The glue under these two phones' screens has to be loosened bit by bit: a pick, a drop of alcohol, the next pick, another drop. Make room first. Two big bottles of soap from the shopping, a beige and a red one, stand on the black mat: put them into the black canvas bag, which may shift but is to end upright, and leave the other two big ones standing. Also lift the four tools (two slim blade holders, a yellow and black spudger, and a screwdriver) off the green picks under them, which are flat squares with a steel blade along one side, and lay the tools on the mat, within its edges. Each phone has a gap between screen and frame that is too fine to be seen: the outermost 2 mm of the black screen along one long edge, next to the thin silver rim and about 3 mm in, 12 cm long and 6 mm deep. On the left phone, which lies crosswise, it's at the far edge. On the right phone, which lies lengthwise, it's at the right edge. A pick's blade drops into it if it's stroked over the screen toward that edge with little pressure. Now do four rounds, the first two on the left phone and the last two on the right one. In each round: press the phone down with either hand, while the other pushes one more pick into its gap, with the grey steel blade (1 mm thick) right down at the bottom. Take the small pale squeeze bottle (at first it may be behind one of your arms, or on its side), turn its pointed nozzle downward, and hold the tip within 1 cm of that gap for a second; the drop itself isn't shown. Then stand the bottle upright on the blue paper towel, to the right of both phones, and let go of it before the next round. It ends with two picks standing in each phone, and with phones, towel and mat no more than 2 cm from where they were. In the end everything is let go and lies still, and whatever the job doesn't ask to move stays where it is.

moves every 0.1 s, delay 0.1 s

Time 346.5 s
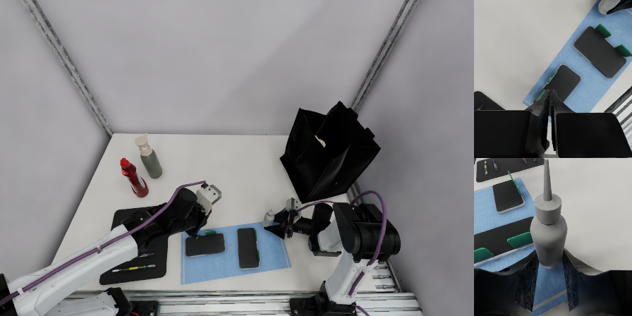C551 R523700333404510526527508596033 L472675323549571551572500431000

R501510494506499500490
R501509494505499500490
R501509494504499500490
R501509494503499500490
R501506494
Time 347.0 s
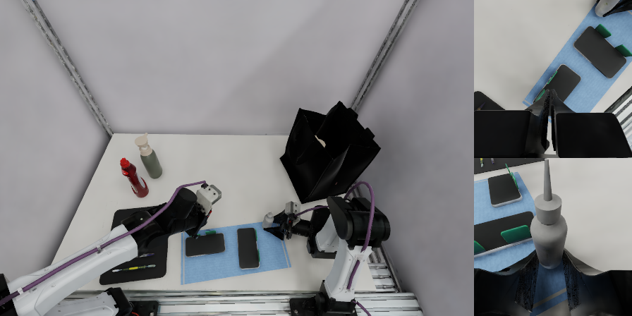C551 R523704333404509526526503596033 L472675323549571551572500431000

R502504494
R502501495
R502501494
R502502494
R502502494
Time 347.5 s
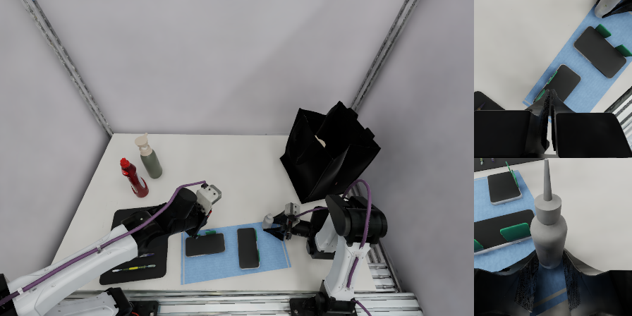C551 R523705333404509526526502597033 L472675323549571551572500431000

R501502494
R500502495
R501501498
hold
hold
